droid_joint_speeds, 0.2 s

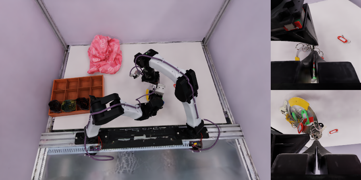R joints 39 124 113 -90 5 -30, 290 -110 117, -7 -18 -98, 94 -34 -1, 3. L joints -73 113 55 44 -54 -10, 262 -107 105, 94 -31 -15, -32 -95 -4, 2. Camera -177 47 947, 47 -2 -89, -5 -100 0

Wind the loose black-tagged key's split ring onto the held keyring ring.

[0.01, 0.03, 0.04, -0.03, 0.01, 0.01, 1.00, 0.01, -0.01, -0.02, 0.02, 0.03, -0.01, 1.00]
